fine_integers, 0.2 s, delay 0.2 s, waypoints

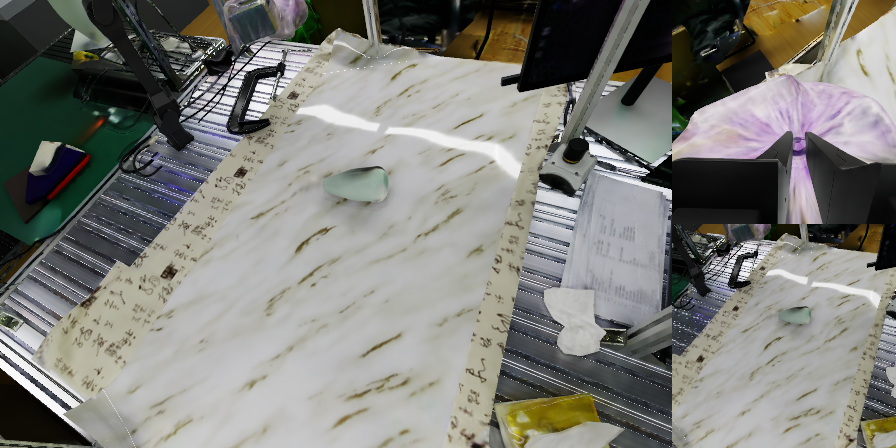R -95 -383 290, -15 -56 -81, -95 32 -4, 7. Camera -968 161 686, 48 -28 -83, -71 -68 -18
-9503,-38276,29008,15100,-21319,5338,681

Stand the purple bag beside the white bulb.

-20791,-41783,25787,12678,-22447,4396,0
